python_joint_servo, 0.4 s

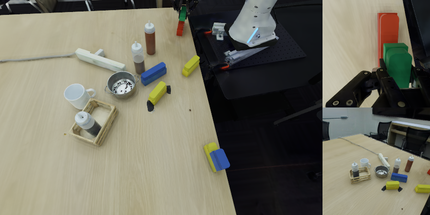R joints -20 1 -13 -169 5 168 -106, 266 -176 85, -2 2 -100, -92 40 3, 31. Camera 548 592 621, -10 -44 -89, -98 21 1
arm.servo_j([-0.347, 0.013, -0.222, -2.942, 0.090, 2.925, -1.842])
arm.gripper.move(0.031)

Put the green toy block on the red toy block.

arm.servo_j([-0.349, 0.092, -0.212, -2.912, 0.151, 2.979, -1.895])
arm.gripper.move(0.000)
